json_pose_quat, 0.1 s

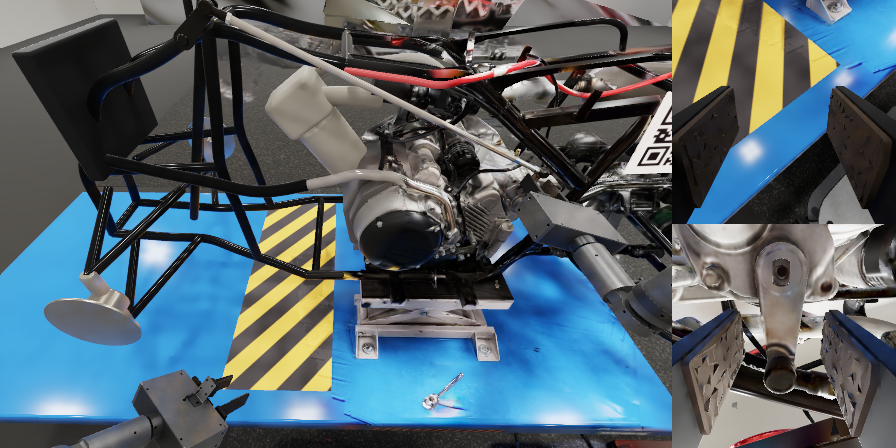R 601 -406 487, 100 -3 0, 3 95 30, 38. L 334 209 172, 55 -50 -67, -67 -74 1, 46. Base. Camera 83 0 863, 74 -1 -68, -1 -100 0
{"right": {"position": [0.601, -0.406, 0.487], "rotation": [0.699, 0.119, 0.698, 0.096], "gripper": 0.038}, "left": {"position": [0.334, 0.209, 0.172], "rotation": [0.147, 0.854, -0.326, 0.378], "gripper": 0.046}, "base": [0.000, 0.000, 0.000]}

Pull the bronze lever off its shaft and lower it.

{"right": {"position": [0.608, -0.405, 0.488], "gripper": 0.037}}
